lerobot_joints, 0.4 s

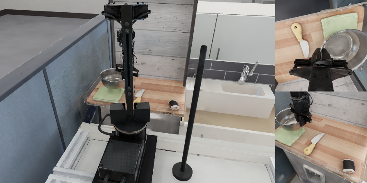R joints 15 7 30 7 49 21, 280 84 76, 2 8 -100, 19 98 9, 7. Camera -455 -116 505, 82 17 -54, 20 -98 0
{"j1.pos": 15.0, "j2.pos": 7.0, "j3.pos": 29.7, "j4.pos": 6.7, "j5.pos": 48.9, "j6.pos": 21.0, "grip.pos": 12}

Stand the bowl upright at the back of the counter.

{"j1.pos": 8.6, "j2.pos": 14.7, "j3.pos": 20.8, "j4.pos": 6.1, "j5.pos": 50.3, "j6.pos": 27.9, "grip.pos": 0}
